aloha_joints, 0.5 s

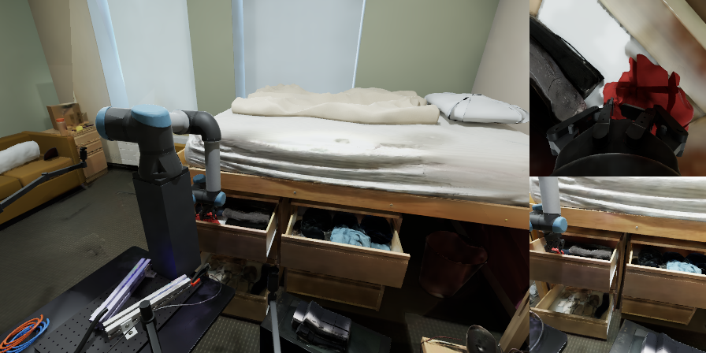R joints -170 12 84 -193 -97 132, 480 193 -536, 14 -9 -99, -83 52 -17, 14. Camera -632 -750 413, 80 42 -42, 46 -89 0
[-2.961, 0.209, 1.461, -3.366, -1.686, 2.305, 0.17]

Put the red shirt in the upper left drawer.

[-2.964, 0.173, 1.516, -3.393, -1.680, 2.280, 0.66]
